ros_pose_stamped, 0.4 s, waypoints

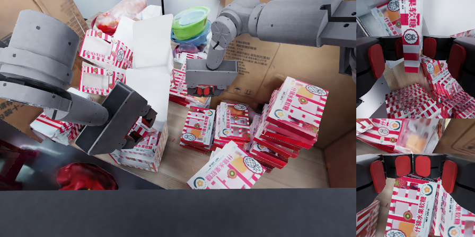R 720 -119 181, 40 -3 -92, -8 -100 0, 1. L 483 134 246, 45 -12 -89, 67 -62 42, 4. Base. Head 0 54. Camera 137 0 801, 58 1 -82, -1 -100 -1
right_pose: {position: {x: 0.7201, y: -0.1186, z: 0.1806}, orientation: {x: 0.978, y: -0.040, z: 0.205, w: 0.007}}
right_gripper: {position: 0.0014}
left_pose: {position: {x: 0.4829, y: 0.1340, z: 0.2464}, orientation: {x: 0.880, y: 0.410, z: 0.183, w: 0.153}}
left_gripper: {position: 0.0038}
base: {forward: 0.0000, left: 0.0000, turn_left: 0.000}
head: {pan: 0.000, tilt: 0.949}

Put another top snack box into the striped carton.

right_pose: {position: {x: 0.7204, y: -0.1188, z: 0.1807}, orientation: {x: 0.978, y: -0.040, z: 0.205, w: 0.007}}
right_gripper: {position: 0.0000}
left_pose: {position: {x: 0.4827, y: 0.1203, z: 0.1741}, orientation: {x: 0.871, y: 0.429, z: 0.185, w: 0.155}}
left_gripper: {position: 0.0000}
head: {pan: 0.000, tilt: 0.947}
